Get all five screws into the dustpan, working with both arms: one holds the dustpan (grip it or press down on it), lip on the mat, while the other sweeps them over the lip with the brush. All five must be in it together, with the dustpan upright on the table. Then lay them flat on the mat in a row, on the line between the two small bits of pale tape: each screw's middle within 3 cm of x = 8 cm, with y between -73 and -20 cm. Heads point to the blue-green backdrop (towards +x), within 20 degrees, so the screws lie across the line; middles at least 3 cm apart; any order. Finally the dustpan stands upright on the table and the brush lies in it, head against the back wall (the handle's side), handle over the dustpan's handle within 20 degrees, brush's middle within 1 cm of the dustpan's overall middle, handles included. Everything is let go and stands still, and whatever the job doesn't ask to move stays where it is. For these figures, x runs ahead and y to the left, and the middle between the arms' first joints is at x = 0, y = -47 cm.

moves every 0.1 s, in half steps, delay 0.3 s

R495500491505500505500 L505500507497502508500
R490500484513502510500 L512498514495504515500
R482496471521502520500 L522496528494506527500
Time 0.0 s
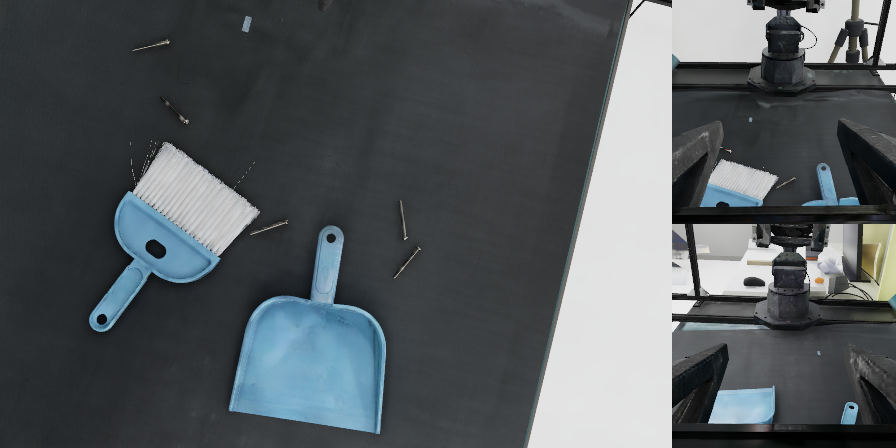C583 R491598298474501403404496526068 L466599218528502596596498472068

R474486459526504526500 L530486537492510535500
R471484453530502529500 L536486542492512539500
R471486453532502529500 L538486543491514541500
R469488454532500529500 L540488541493516541500
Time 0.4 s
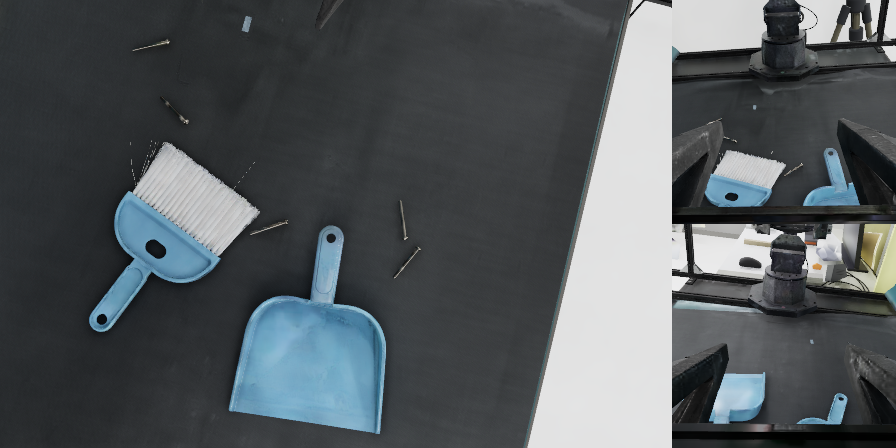C583 R490600296474509404404485525068 L468601221529510595595508470068

R469490454532500529500 L540488541493518541500
R469492454530498527495 L540488539493518541495
R469492454530496527495 L540490539494520539495
R468494456530494525500 L539492537494522538500
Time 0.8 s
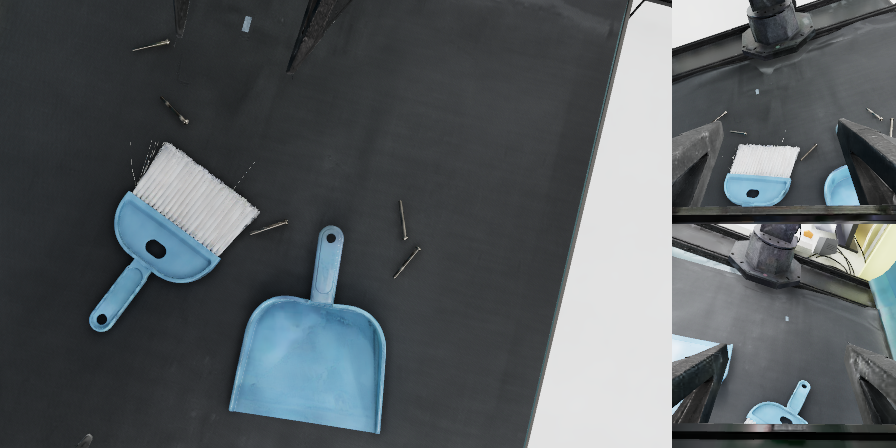C583 R486601288471524407409462518068 L474602228532526591587529461068

R468494458529492523500 L539492535492522535500
R468494458527492521500 L539492533493520531500
R468496458527492519500 L541492533495522532500
R470498459527490519500 L541494533497526534500
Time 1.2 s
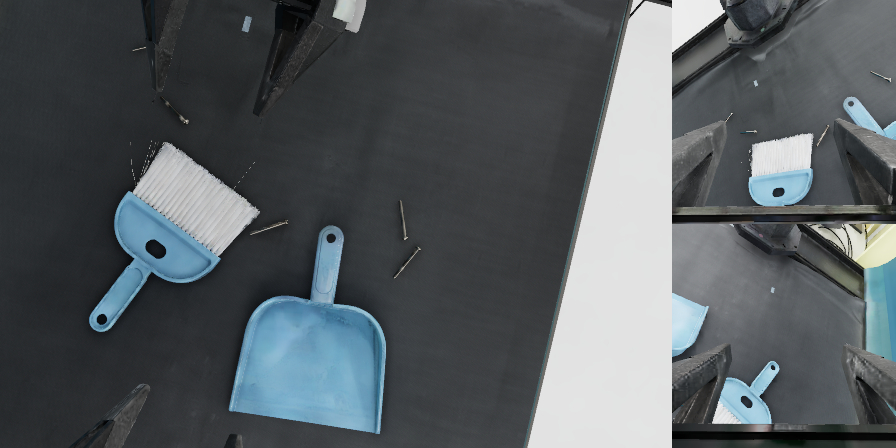C583 R481604280470541414420441500064 L481605235534542584568550447064

R468498460527490519500 L539496533495526534500
R468500462527488519500 L540498531495526532500
R467500464527486521500 L540498529495526532500
R469500467527486519495 L538500528495528532495
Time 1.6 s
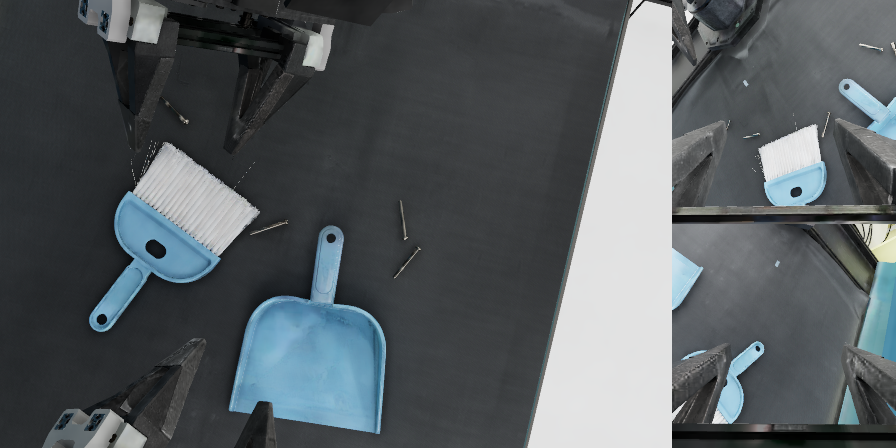C583 R477607273470553420427433483064 L486608240535554577550559436064

R469500467525484518495 L536498528495528532495
R469504467526482516495 L536500528495530530500
R467506468526482516500 L536502526496530528500
R469506469526482514500 L534504526494530527500
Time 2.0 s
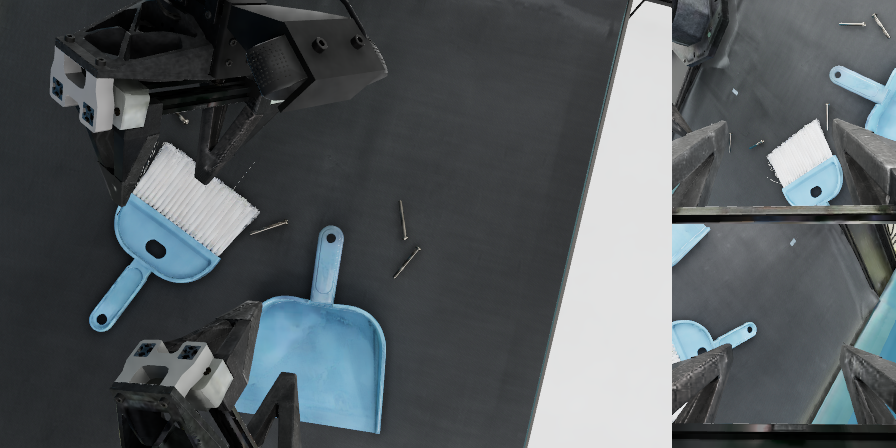C583 R473611268471565430439431461062 L492612245533566568524563426060

R468506471526480514500 L533504523494532525500
R470506473526478512500 L533504523494534525500
R468508473524478512500 L531504521494532523500
R470510475525476510500 L531504521492534523500
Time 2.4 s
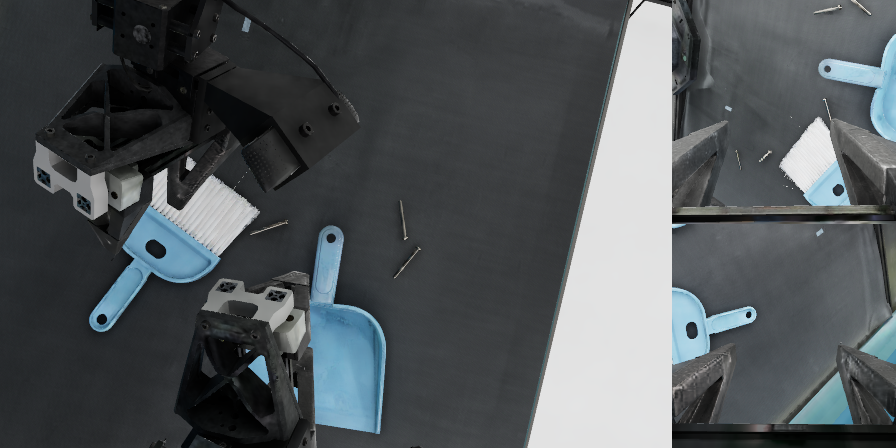C583 R468617262474576440454436439059 L497618249530577557496561420059

R471510477525476510500 L529504519492534523500
R471510479523474508500 L525506520493534521495
R471510479523474508500 L525508518493536521495
R471512481521472505495 L521508518491536519500
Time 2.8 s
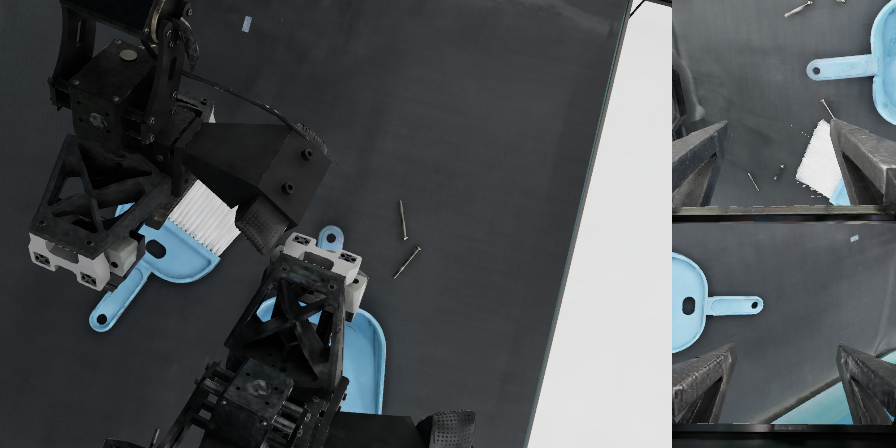C583 R464623258477585452470447420059 L502624253526586545469551420059

R472514483523472506495 L522510516491538519500
R472514485522470503495 L520508517489538517500
R474516486522470503500 L518510517490538515500
R473516490520470501500 L514508514490536513500
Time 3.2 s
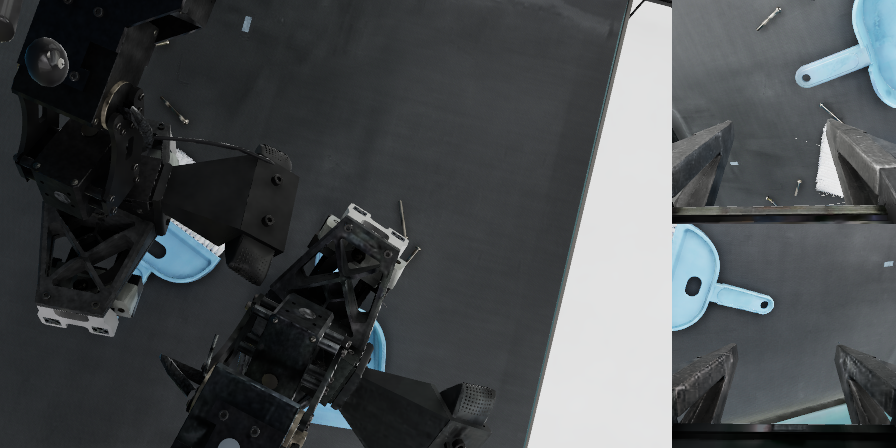C583 R460630255482592465489462408056 L504631256520592532444538426055

R475516490520468499500 L510510514488536512500
R475516492521466497500 L508510513488538512495
R475516494519468497500 L508510513486538512495
R476516496519468497500 L504510513486538510500
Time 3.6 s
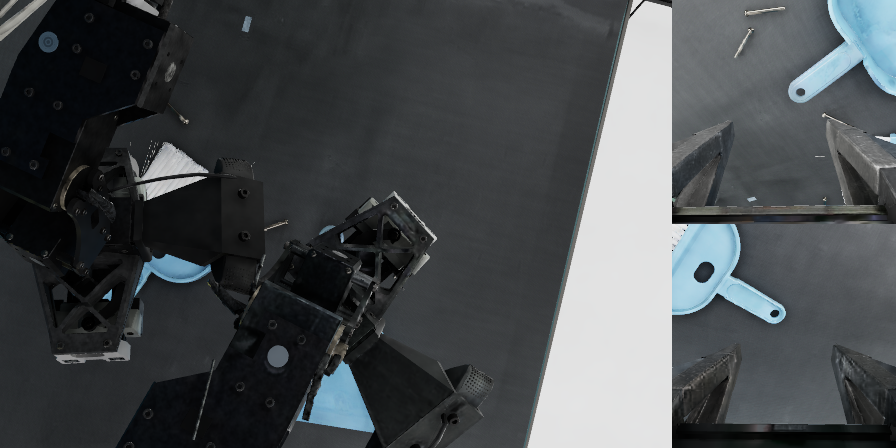C583 R457639253488597478510479403053 L506638258515597519424523439054

R480516499517466495500 L500510512487538508500
R480514501517464493495 L494510511485536506500
R479514503516466490495 L492510511483536503500
R479516505516466490500 L490508511484536501500
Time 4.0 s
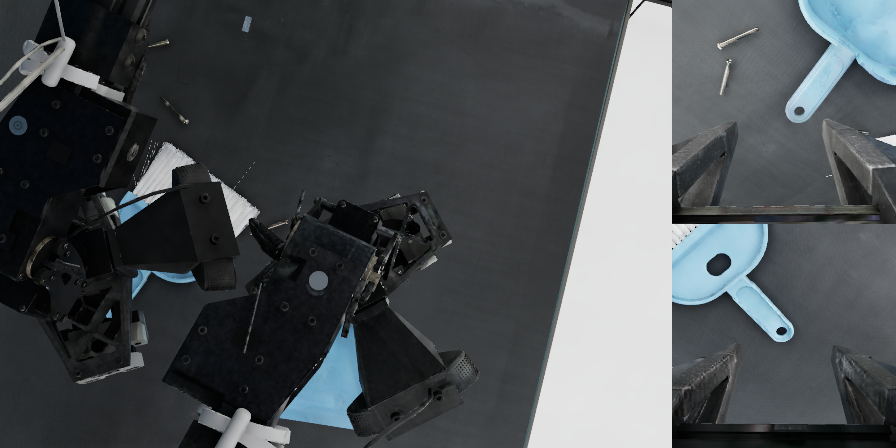C583 R454647252495600491532493406053 L507646260508600504410509458050

R481514507514466488500 L489508508484536501500
R482516509514464486500 L489506506484536501495
R484510510512468488500 L489504506484534499495
R487496506506480491500 L491490505490522498500
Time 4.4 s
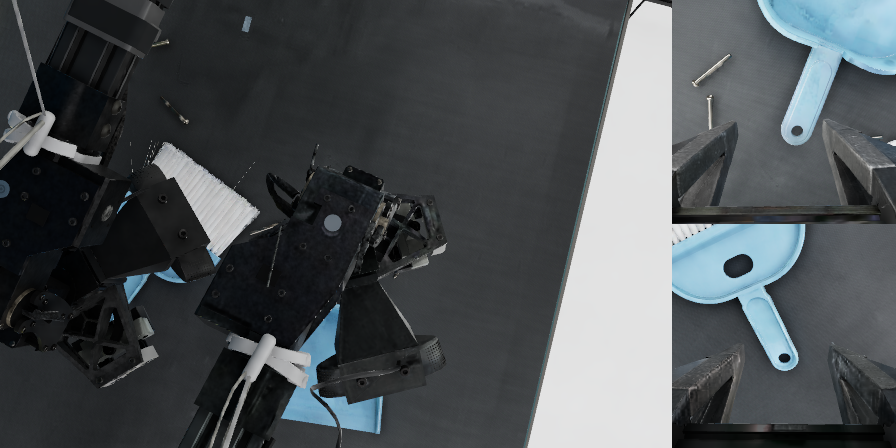C583 R452656253503600505554502416048 L506655260502599490402500480050

R489488504503484492500 L491486507492518497500
R489486504501484492500 L493484507493518495500
R487486506501484494500 L493484505493516495500
R487482504501488496500 L493482503495514495500
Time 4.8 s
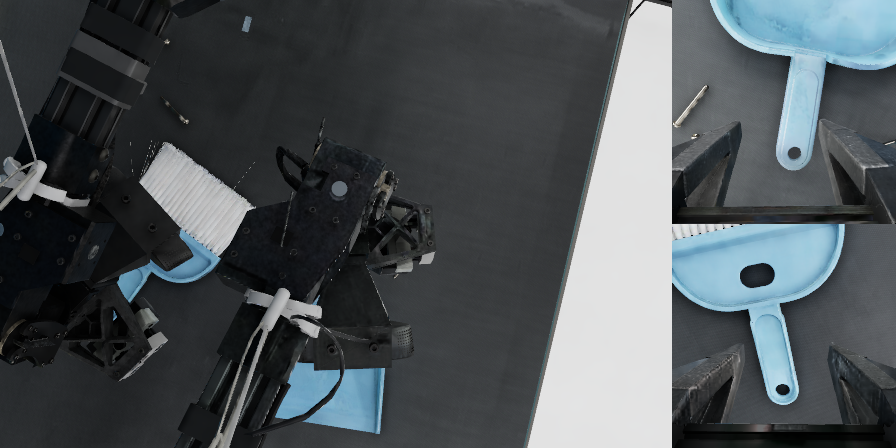C583 R450663255510598516569504428048 L504661260497598479400496499045

R488478502501492496500 L495476505497512495500
R489478502501492496500 L497476506497510495500
R489478504499490496500 L497476506499510496500
R489480502499490496500 L495476505497512495500
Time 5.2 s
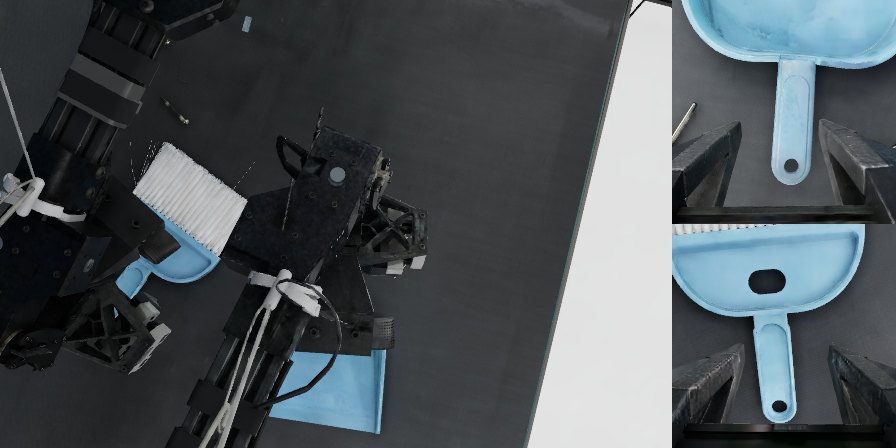C583 R450667256514597521576503435048 L502664259495596473400497509045

R488474500498494500500 L497472506499508496500
R490470498 L497468508503504494500
R488464498493500503500 L499466508505500495500
R490464496494502501500 L499464508505500495500
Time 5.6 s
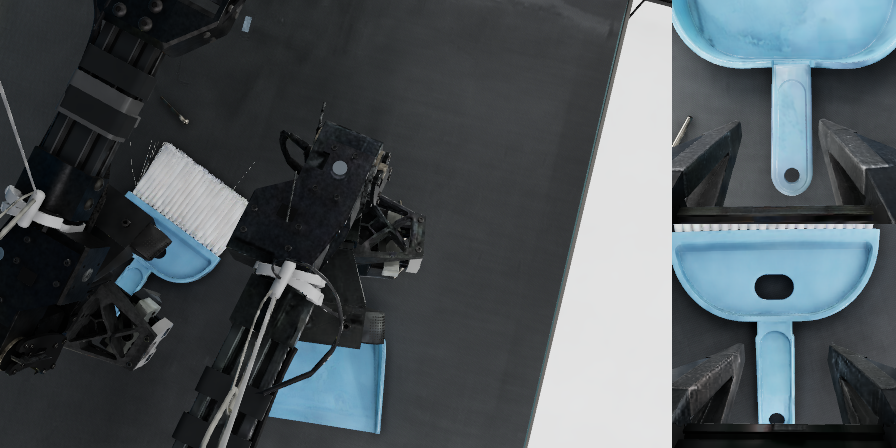C583 R450669257516596525580502441048 L502666259493595468401498515045

R490462496494502501500 L499462506505500497500
R490464498496502501500 L501462506505500497500
R492468497495502503500 L501466506505500495500
R495472495495500503500 L501468508507500495500
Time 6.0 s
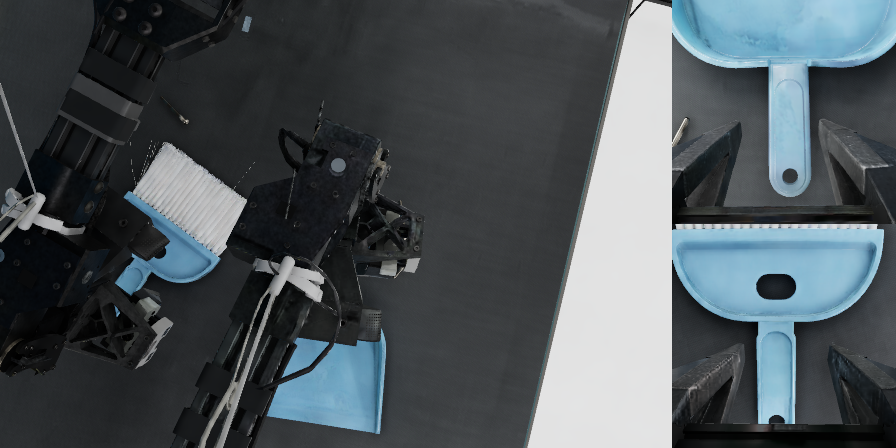C583 R450670257516595525581502441048 L501667259493594468401498516045

R497476495 L501476506
R496484497 L500488502
R498490500
R498496500
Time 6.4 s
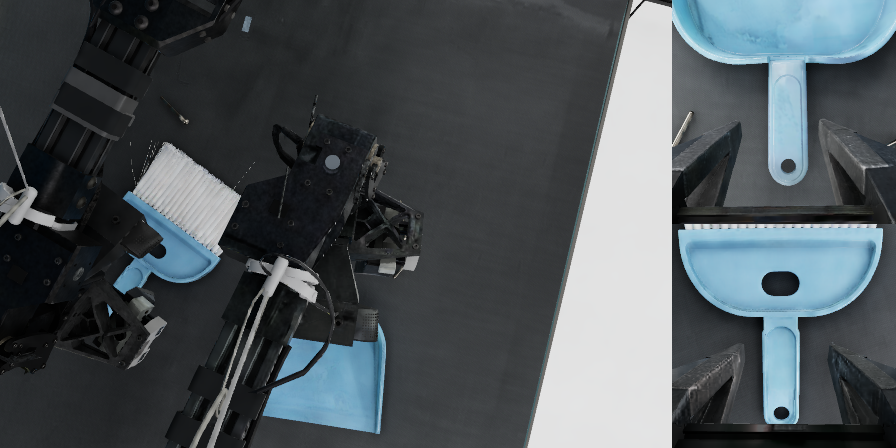C583 R449667257516596524581501441048 L501663260495595470401499516045

hold
hold
hold
hold
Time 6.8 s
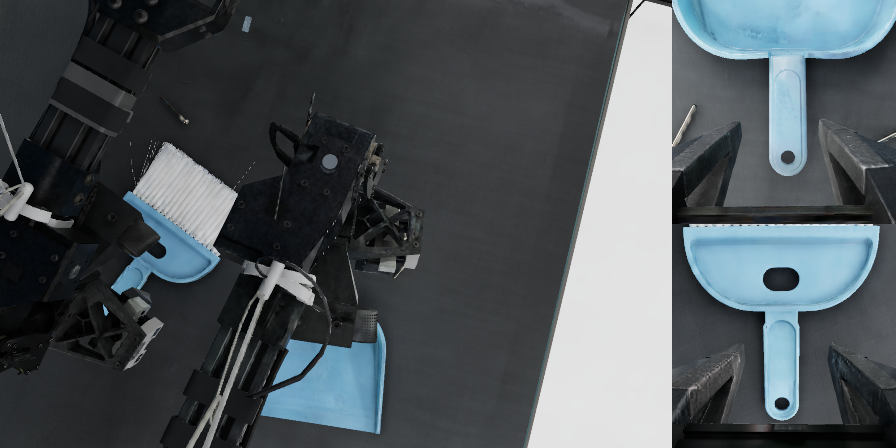C583 R448665257515596523581501441048 L501662260495595471401500516045

hold
R490522496496500501500 L494520497
R483540491491500505500 L488538496498500502500
R485552495493502503500 L490548496
R495558503 L494550499
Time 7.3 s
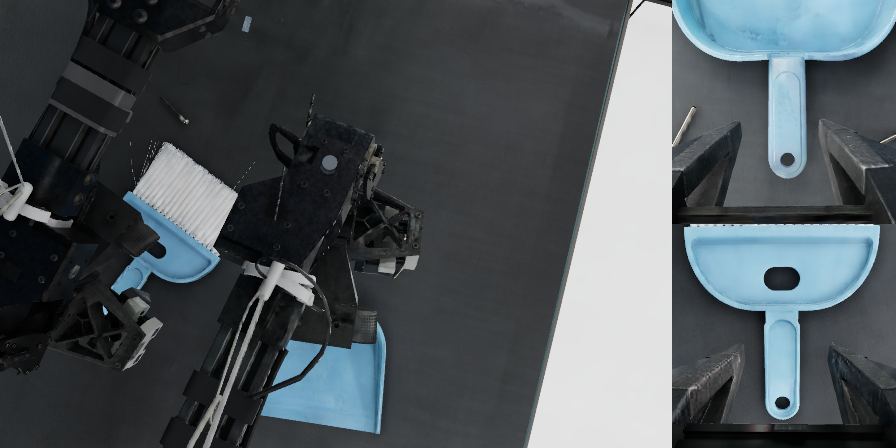C583 R448665257515596523581501441048 L501663260495595470401500516045

R503546507 L496540499
R509542508 L496534497
R509536509505498497500 L495530495
R509532509507498497492 L495530493493500503494
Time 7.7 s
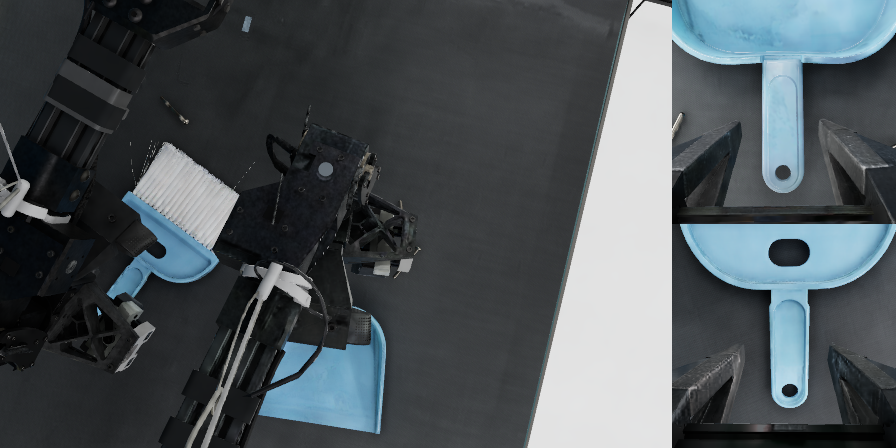C583 R445669255512598517580500440048 L500667260495596472401500516045

R509526508507500497492 L495526493493500503495
R509526508505500497491 L495524493495500503493
R509524506505500497494 L497516495496500501495
R509522506505500497494 L498510498498500502494
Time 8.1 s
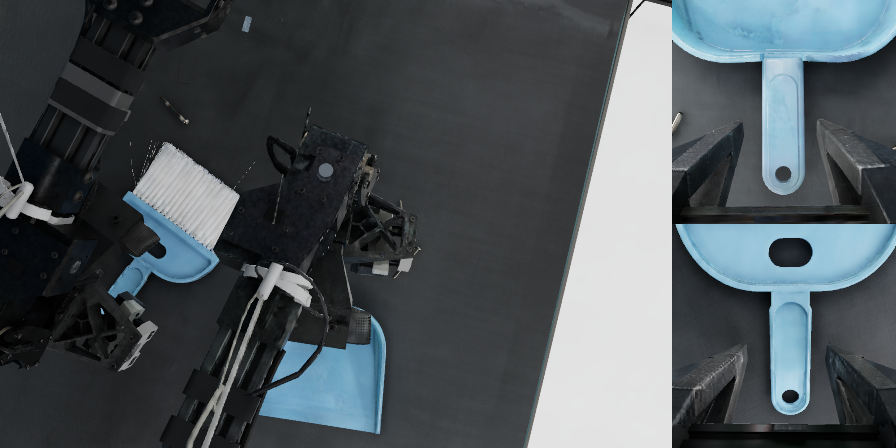C583 R445671255512598517580501441042 L500669260495596471401500516041

R509522508505500497500 L498504500
R509518506505500497465 L500500502500498500465
R508514503502500498466 L500498502500498500466
R504508503502500498477 L502496502502500498478
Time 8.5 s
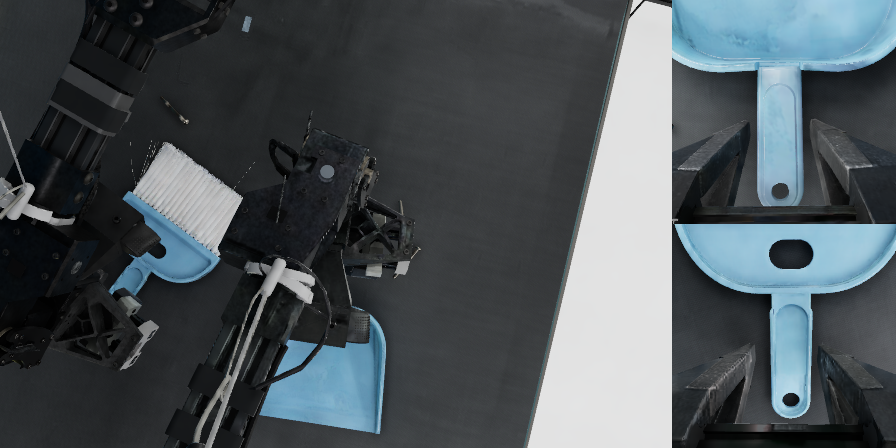C583 R445672255512598517580501441035 L500671259494595469401499516034

R504508503502500498477 L502496502502500498478
R501508504502500498477 L502496502502500498478
R504508503 L502496502
R504506501
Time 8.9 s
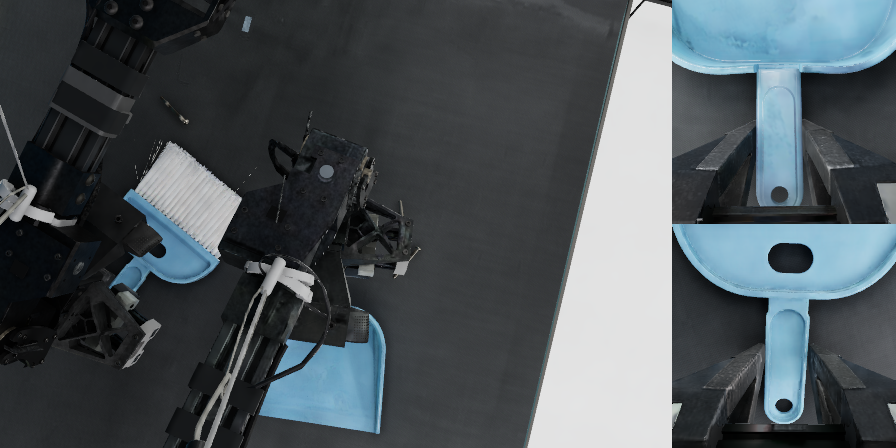C583 R445673255513598518580500441024 L500671259494595469401499516023

R504498503505500497490 L502490502498500500490
R501492504509500495490 L500480500494500501490
R504472503507500497490 L502464500
R502452500500500500490 L500456500498500500490
R499456494 L500468498
R496460489493500503490 L500478500
R496462489493500503490 L502478502
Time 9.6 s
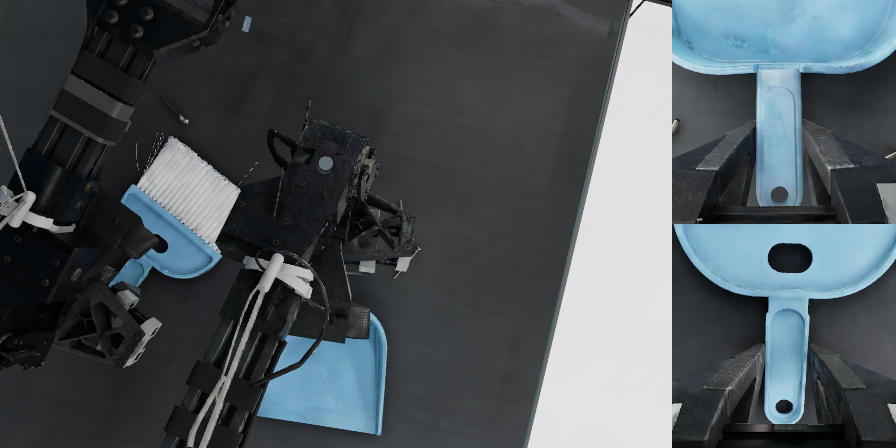C583 R446672257516596523581501441024 L500667259494594467401499516023

R494464489493500505490 L502478502
R494464489493500505490 L502478502
R494464489493500505490 L504480503
R493470491493500505490 L504482503
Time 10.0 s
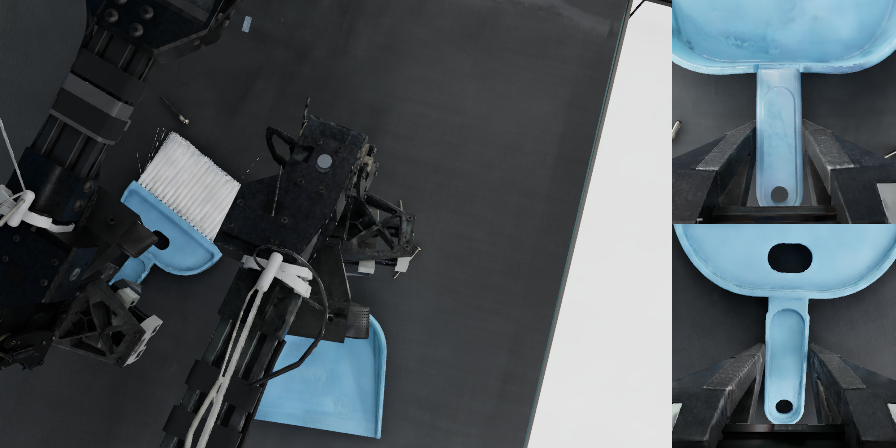C583 R447671257517596524581501441024 L499667259494594466401500516023

R495482493 L504490503
R499492496 L502494502
hold
hold
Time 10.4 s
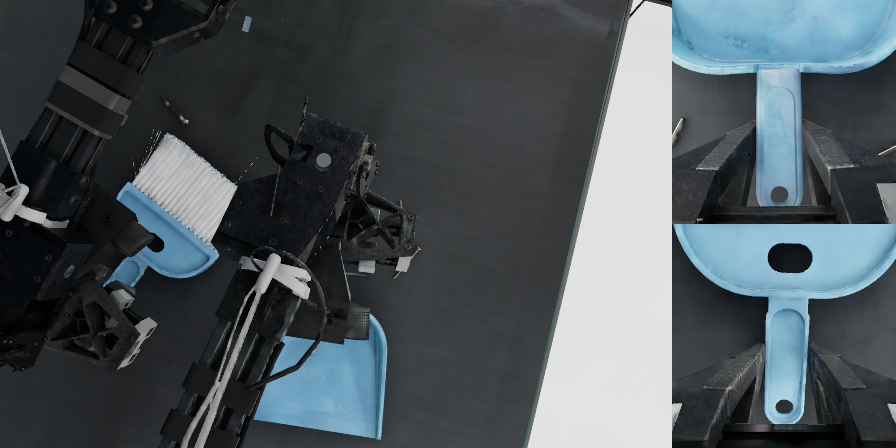C583 R446668256515597521581500441024 L500664259494594467401500516023

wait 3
R502500512500508500490 L500500500500492500490
R502498523500514500490 L498500500500484502490
R506494541498524502490 L496498501502470500490
R505494556498534502490 L490500500500460500490
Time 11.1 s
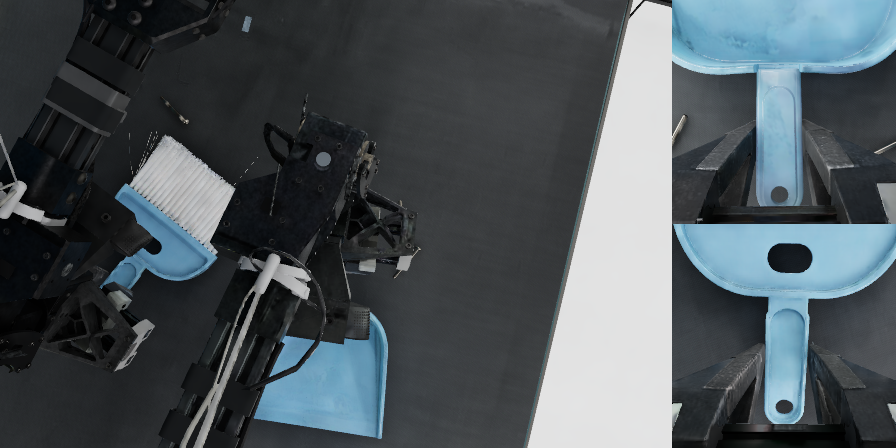C583 R446667256514597520580501440024 L500664259495594467401500516023

R504492565495540503490 L486502498498454500490
R503494569497540504490 L484504497498452500490
R505496570497540504490 L484504497498454500490
R507498568498540502490 L486502498498454500490
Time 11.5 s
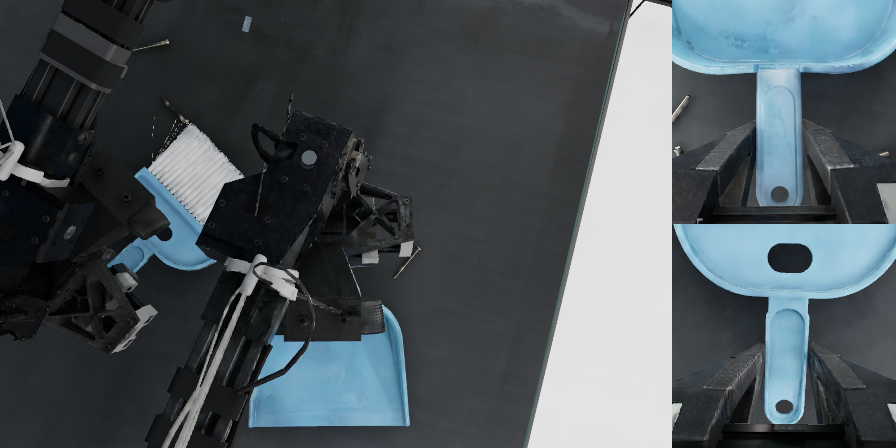C583 R448665261514598516570501429024 L500662260501595469400500497023

R507502568498540502490 L486504496498454502490
R507502568500538502490 L486506496498454500490
R507502568500538502490 L486506496498454500490
R509504568500540502490 L485506495496454499490
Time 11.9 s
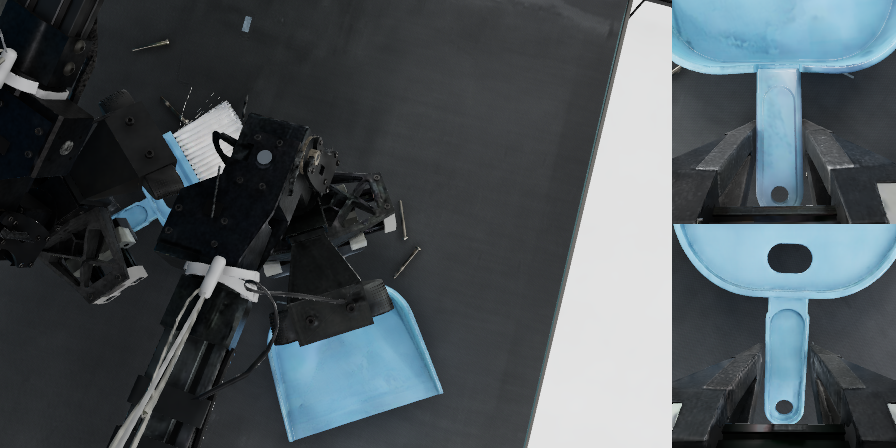C583 R449662272513599509551501414024 L498662261510595470405500468023

R509504568500540502490 L483506495496454499490
R509506568502540502490 L483508495496454499490
R509506568502540502490 L481508495498454500490
R509508568504540503490 L481508495498454500490
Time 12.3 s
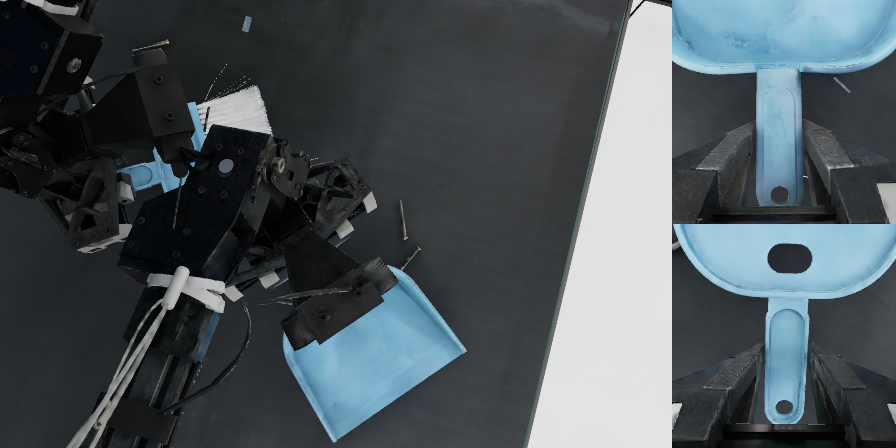C583 R450659283511599504529501404024 L496661261518595474418500443023

R509508570504540503490 L479510495498454500490
R509510568504538503490 L476510496498454500490
R509510568504538503490 L474512496498452500490
R509512568506538501490 L472512496498452500490
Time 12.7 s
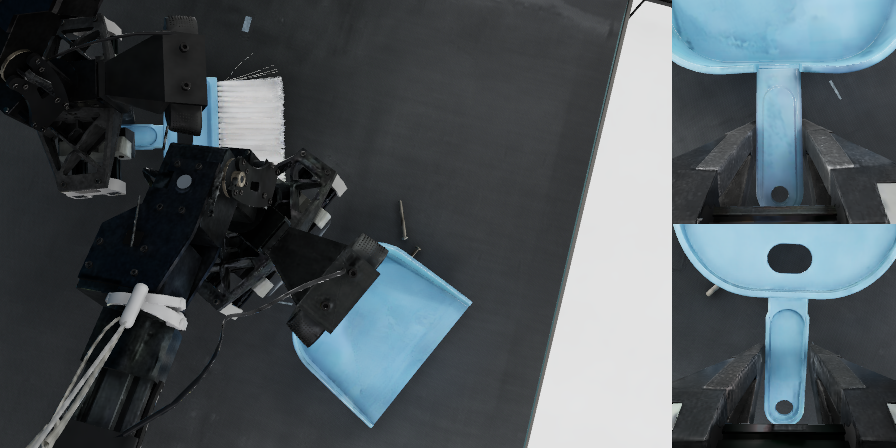C583 R452657293507600501505500400024 L493660261524595481437500422023

R509512568506538501490 L472512496498452500490
R509514568506540501490 L470512495498454500490
R509514568506540501490 L468514495498454498490
R509514568506538501490 L467516493496454499490
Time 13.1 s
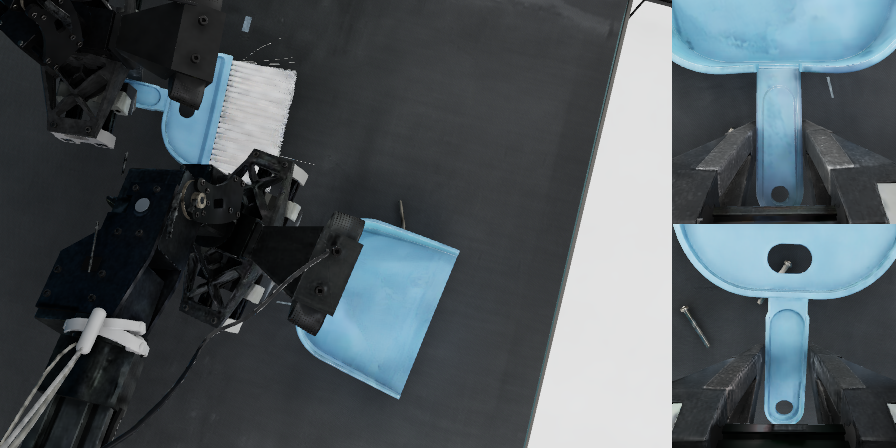C583 R453654303503600500481500402024 L488660262528595489462500407023

R511514569508538499490 L465516492496452499490
R509516568508540499490 L464516494496452499490
R512518567508540499490 L462516494498452500490
R512518567508538499490 L461518494498452500490
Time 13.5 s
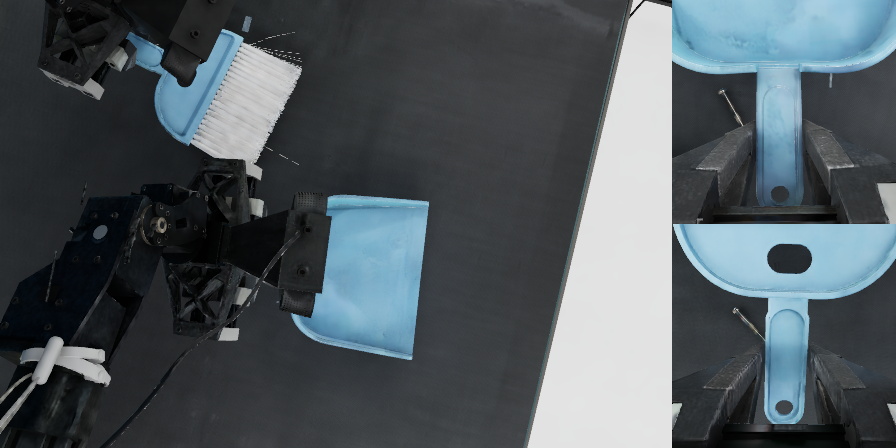C583 R454653313499600500458499409024 L483660262531595497490501401023

R512518567509538497490 L457518493498454500490
R510516566509538497490 L457520493498454500490
R512518567511540496490 L455520493496454499490
R512516567511540496490 L453522492496452499490
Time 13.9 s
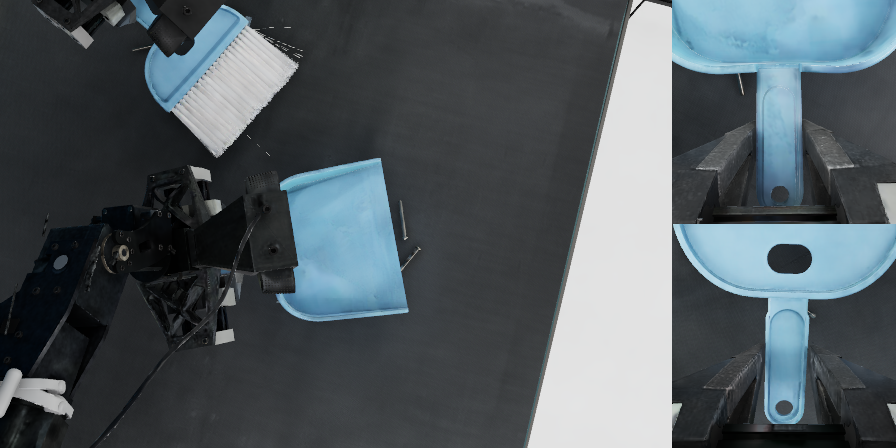C583 R455651324495600502437499422024 L477660262531595507519501402023

R512518567511538496490 L451522492496452501490
R514518565511538494490 L448522494498454502490
R514520565511538494490 L448522494498454502490
R514518565511540494490 L447524491498454502490
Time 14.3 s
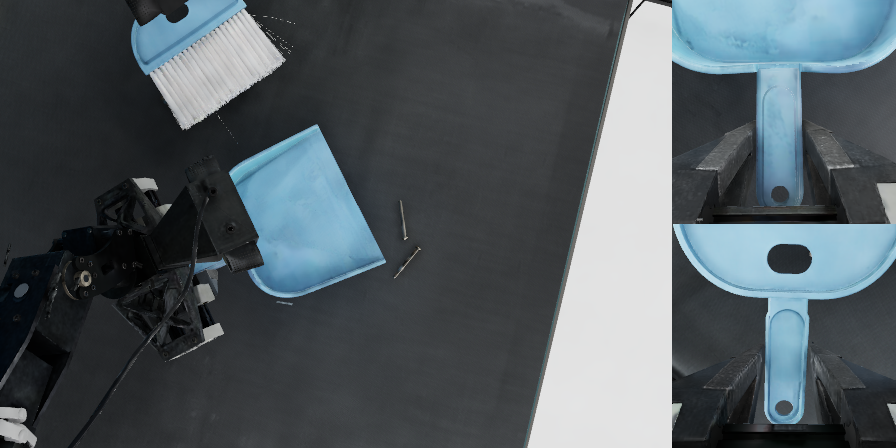C583 R455650335493600507419498442024 L468660262528595516549500413023

R512518565511540494490 L445522491498454502490
R514518565511540492490 L443524491498454502490
R514518565511538492490 L443524491498454502490
R514518565509538491490 L443526491496454501490
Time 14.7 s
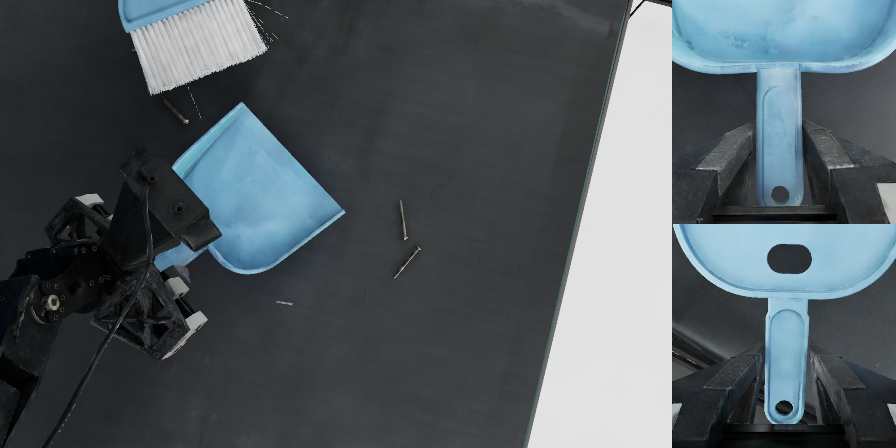C583 R456649343493599511408498460024 L461661262523595522569500428023

R514518563509540491490 L441524491496454501490
R514518563510540489490 L441526491498454502490
R515518559510536489490 L443524491498458502490
R514518553510532487490 L449526490498464502490
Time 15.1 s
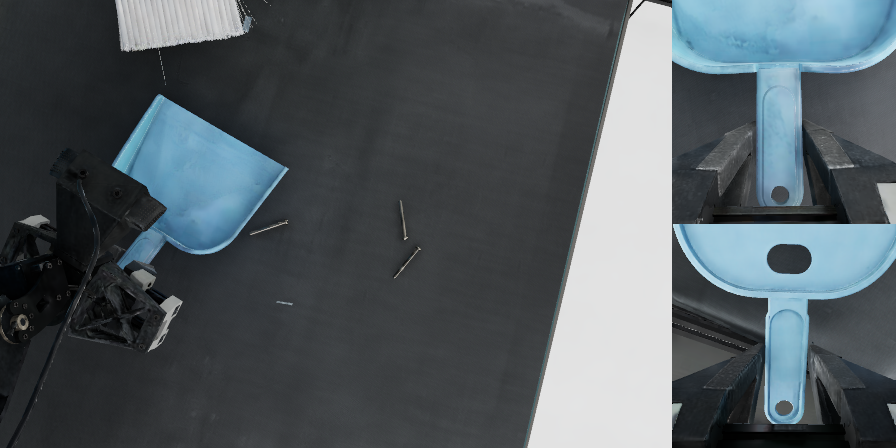C583 R457648353495599516401498483024 L451662262516595528587500451023

R512520538508524489490 L461522490498474502490
R512524528506516489490 L473524492498482502490
R511526520504512488490 L481526491496486501490
R510530514504508488490 L487530490496492501490
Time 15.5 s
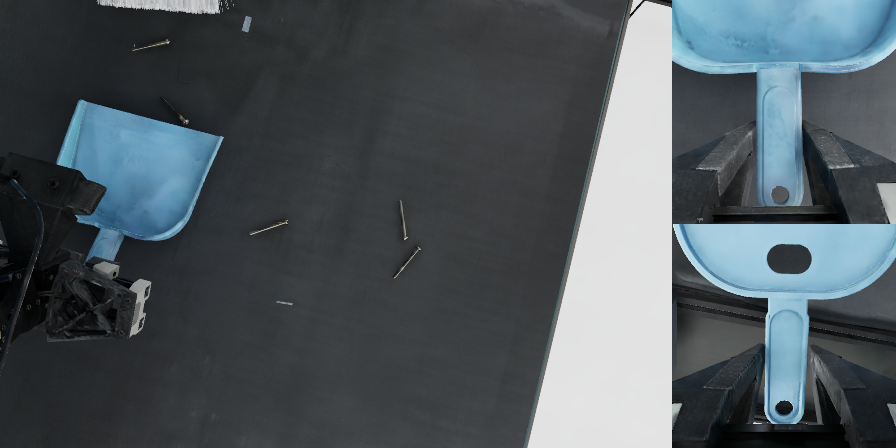C583 R458647362499598520400498505024 L442663261509595531597499474023

R509532509504504488490 L491532491
R509534506504502488490 L493538491
R509534506504502490490 L496542489
R509532506502500490490 L496546489494498501490
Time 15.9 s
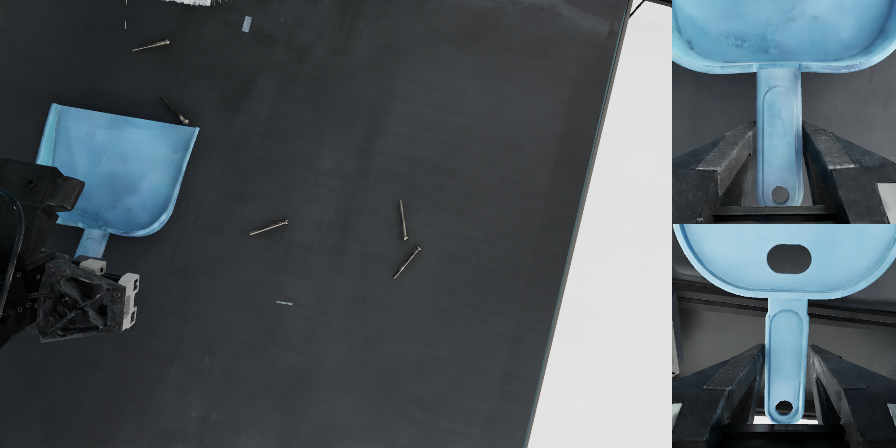C583 R458648365501598521401498511024 L440663261506594532598500481023

R510532504502500488490 L496550487492500501490
R510532504502500488490 L496554487492500501490
R512532504502500488490 L496550485492500501490
R510528504502500488490 L496542485492500501514
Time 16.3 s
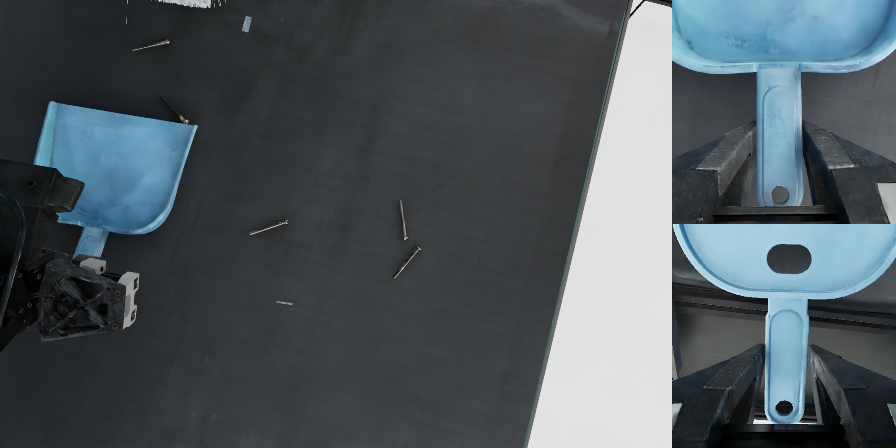C583 R458649365500598521401498512024 L439664262506594534598500482023

R509526506504500488490 L496540487492500499505
R509524506504500488490 L498538486492500499500
R510524504502500488490 L498538486492500501500
R510524504502500490490 L498538486494500501500
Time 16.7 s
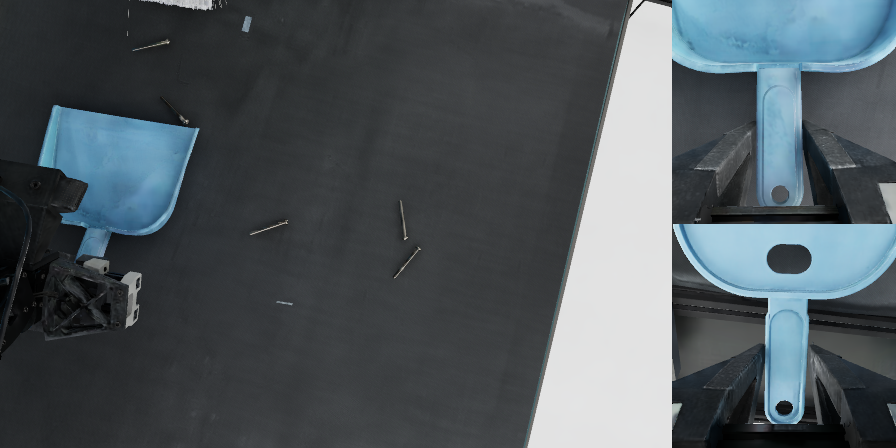C583 R458650365501598521401498512024 L439665262506594533598500482027

R508518503501502492490 L496530489
R506510501 L497518493
R504504501 L499508496
hold
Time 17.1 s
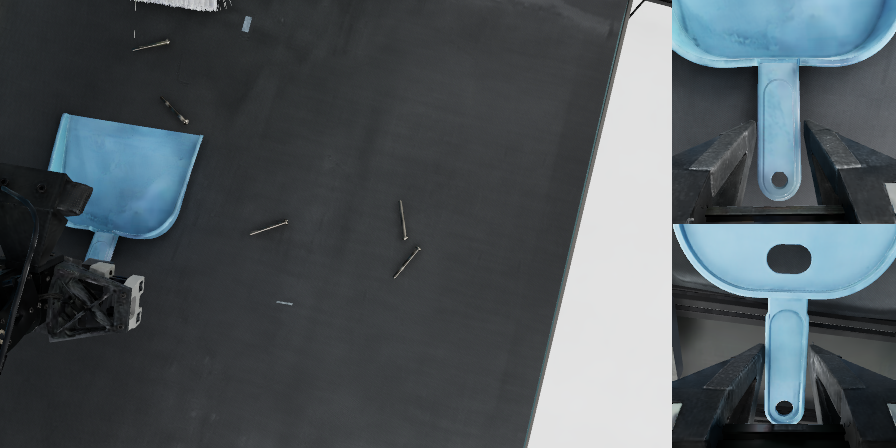C583 R459652365504598521401501512024 L439668261506595531598500482027

hold
hold
hold
R499504496 L500500500500500500472
